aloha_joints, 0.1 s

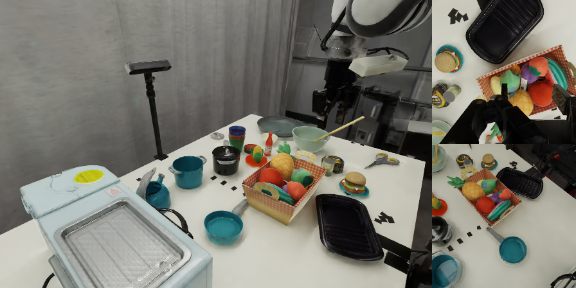R joints -7 1 -8 -127 -1 126 11, 506 -131 315, -3 -1 -100, 41 91 -2, 61. Camera 355 531 563, 57 -69 -46, -77 -64 1
[-0.120, 0.013, -0.133, -2.209, -0.013, 2.204, 0.186, 0.69]

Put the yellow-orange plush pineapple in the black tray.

[-0.158, 0.299, -0.159, -1.932, 0.053, 2.221, 0.263, 0.68]
